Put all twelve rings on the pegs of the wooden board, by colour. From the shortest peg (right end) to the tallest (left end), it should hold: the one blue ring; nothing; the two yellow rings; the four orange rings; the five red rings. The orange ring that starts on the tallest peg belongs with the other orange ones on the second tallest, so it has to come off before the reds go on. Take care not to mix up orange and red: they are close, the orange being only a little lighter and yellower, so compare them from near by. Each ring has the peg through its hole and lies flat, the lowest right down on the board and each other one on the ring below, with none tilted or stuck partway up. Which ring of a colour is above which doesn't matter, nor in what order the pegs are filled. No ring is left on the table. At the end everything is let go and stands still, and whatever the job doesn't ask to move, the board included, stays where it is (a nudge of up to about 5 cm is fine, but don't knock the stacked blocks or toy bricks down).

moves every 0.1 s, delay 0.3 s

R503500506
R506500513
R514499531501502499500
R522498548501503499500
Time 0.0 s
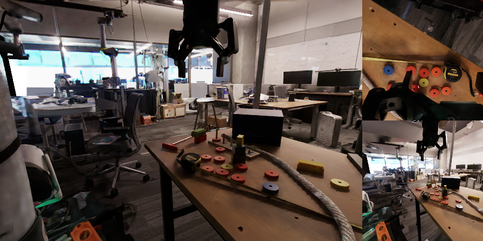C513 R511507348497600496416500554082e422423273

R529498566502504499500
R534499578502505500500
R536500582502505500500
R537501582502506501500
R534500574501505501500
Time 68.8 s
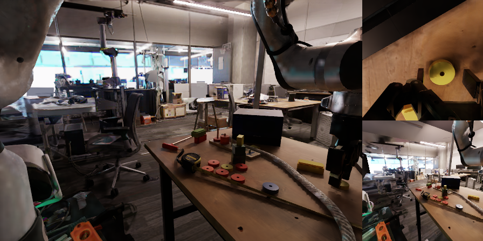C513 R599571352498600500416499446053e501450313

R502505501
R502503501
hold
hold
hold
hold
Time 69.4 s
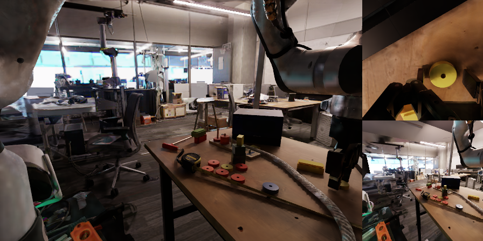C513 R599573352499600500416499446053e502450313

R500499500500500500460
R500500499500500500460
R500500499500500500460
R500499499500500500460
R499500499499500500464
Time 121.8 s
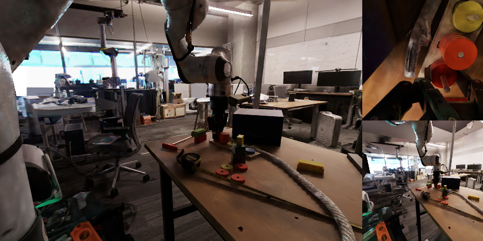C513 R538567434500600500438500421035e482450342

hold
hold
R500500501500500500514
R500500501500500500512
R500499501500500500512
R501498501500500500507
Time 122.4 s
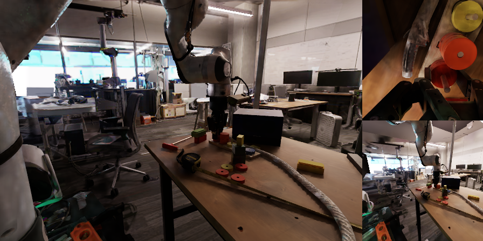C513 R538567434500600500438500421035e482450341

R500482499
R498466496
R497441495500501500500
R496421493500502500500
R494417483500511501500
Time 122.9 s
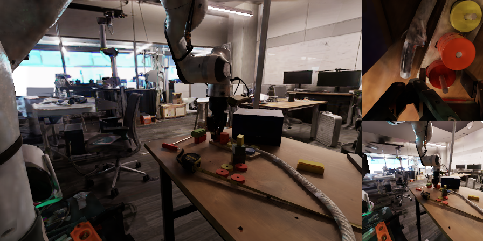C513 R538566433500600500438500421047e481449341

R492422475500521501500
R491446460501536502500
R491469447501548503500
R490489434501559503500
R489499427501566503500
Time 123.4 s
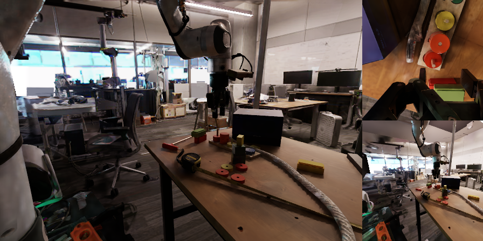C513 R539541430503600500430502429047e475439334

R489502426502570502500
R487501426503571501500
R486508430503568500500
R485514434504565499500
R486529444504557499500
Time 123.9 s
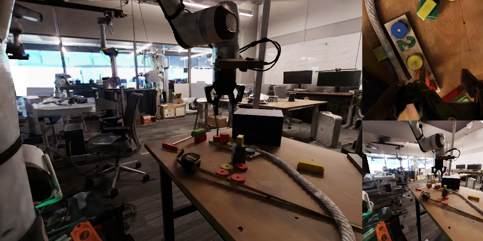C513 R539538406500600497400500496047e467429322

R487541451503550499500
R490550463503540500500
R493555473503532500500
R497551484503522500500
R500548493502516500500
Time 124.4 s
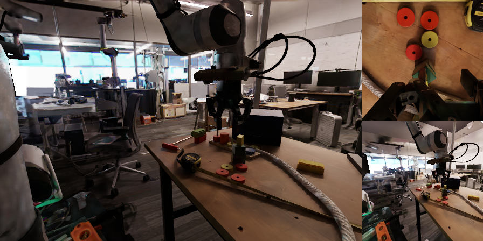C513 R536547382500600498423502564047e461424312

R503538501502510500500
R505530505502507500500
R506519508502504500500
R506511508502503500500
R506505508502503500500
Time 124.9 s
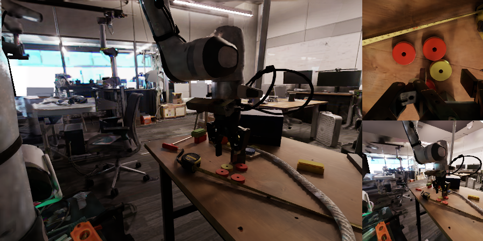C513 R533565374500600498440502580047e464425314

R506502508502503500500
R506501508502503500500
R506501508502502500500
R506501508
R505501507
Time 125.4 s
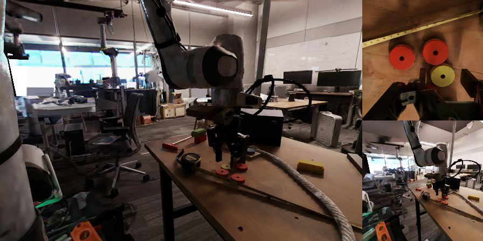C513 R533568374500600498441502581047e466426316

R505502506
R504502505
R502501504
R501501503
hold
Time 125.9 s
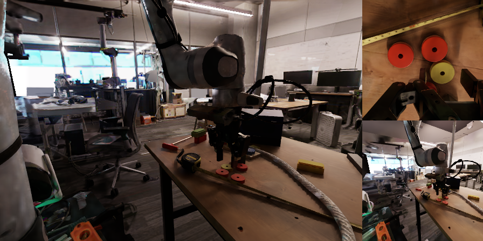C513 R534568375501600500442500582047e466427316

hold
hold
R499499498
R499499498
R499499498
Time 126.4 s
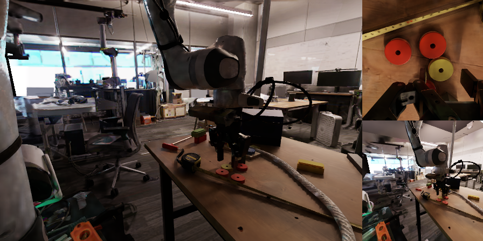C513 R535569376500600500442500582047e468427317

R499499499
R499499499
R499499499
R499504499
R499509498
R499511498
R499513499
R500511499
R500508500
R500505500
R501503500
R501502501
R501502501
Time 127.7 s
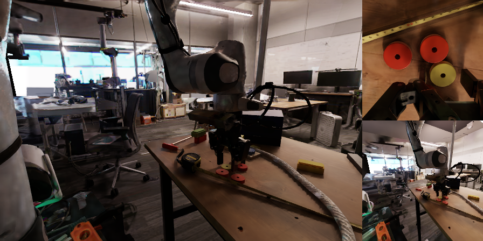C513 R534572376500600499442500582047e469428318

R500502500
R500502500
R499502499
hold
hold
hold
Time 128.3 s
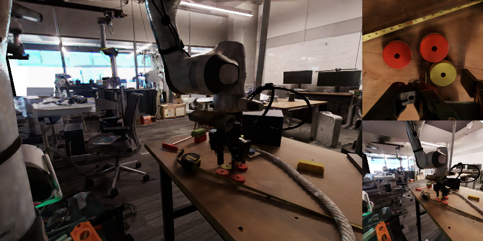C513 R535572376500600500443500582047e469428319

hold
R500499500500500500460
R500499500500500500460
R500499500500500500460
R500499500500500500464
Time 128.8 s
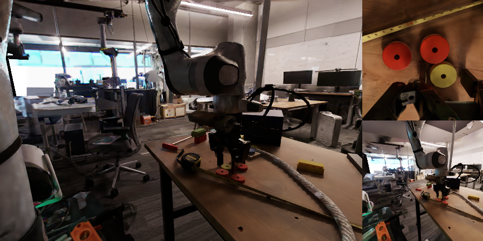C513 R535573376500600500442500582046e469428319

R497484497500500500465
R494470495500500500465
R494442495
R492419494
R495406501499492501490
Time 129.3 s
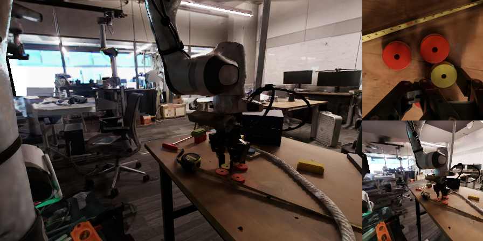C513 R535572376501600500442500582035e468428318

R499403509499483501490
R507422525498468500490
R514443539498456500490
R520471553497444500490
R526491562496437501490
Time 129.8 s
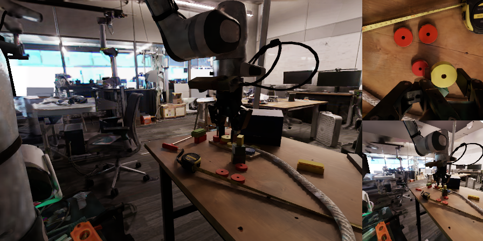C513 R535546378501600502434499575035e459422308

R529506567495435501490
R531514568495436502490
R530525563496442502490
R528533556496447501490
R524542544496458501490
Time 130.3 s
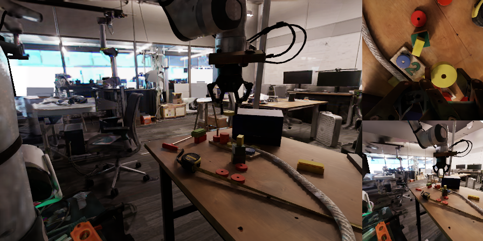C513 R540534396502600503401502512035e461424313

R521548534496466501490
R518548523496477500490
R517546516497484499490
R515537510498491498490
R513528507498495498490
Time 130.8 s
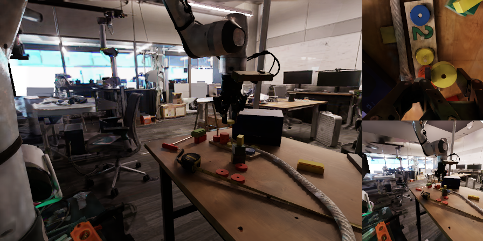C513 R545547414499600502411500455035e474434327

R511516505498497498490
R510508504499498497490
R509503503499499497490
R508502502498499497490
R507502501498499498490
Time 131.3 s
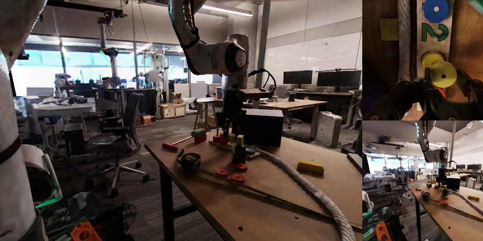C513 R547560416497600501416498446035e480441333

R507502501498499498490
R507502501
R507502501
R506502502
R504501502
R502501501
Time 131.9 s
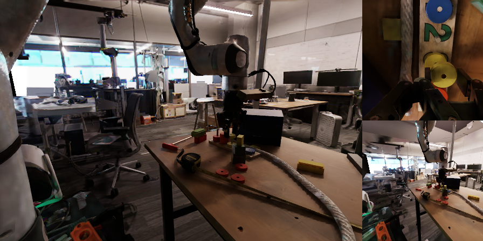C513 R548560416498600501416499445035e480441333

hold
hold
R499499499
R498498499
R498499499
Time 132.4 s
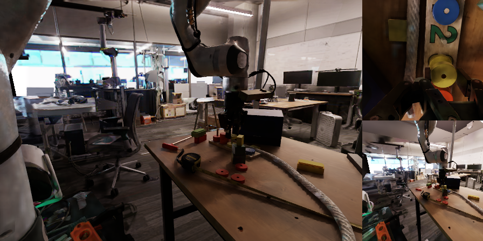C513 R549561417500600500417500444035e481443334

R498499498
R499499498
hold
hold
hold
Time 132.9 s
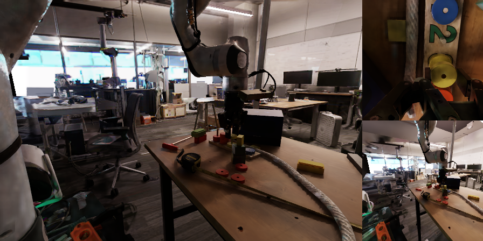C513 R549561417500600500416500445035e481443334

R500499500
R500500500
R500501500
hold
R500502500
R500503500
R500503500
R500504500
R500504500
R500505500
R500505500
R500506500
R500506500
R500506501
R500506501
R500506501
R500506501
R500506501
R501505501
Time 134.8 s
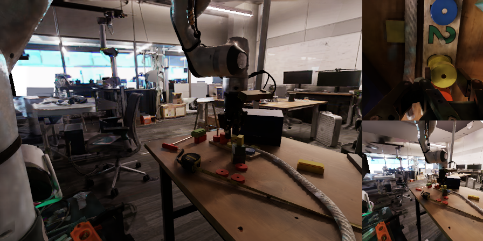C513 R549562417499600499416499445035e481443334

R501505501
R501505501
R501504502
R501503502
R501502502
R502501502
R501500502
hold
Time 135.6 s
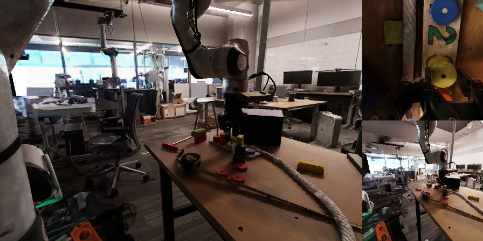C513 R549563417499600499416499445035e481443334

hold
R500504500
R500509500
R499511500
R499512499
R499509499
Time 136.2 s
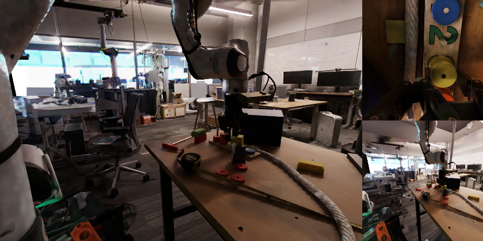C513 R549563417500600500416500445035e482444335

R499505499
R499502499
hold
hold
hold
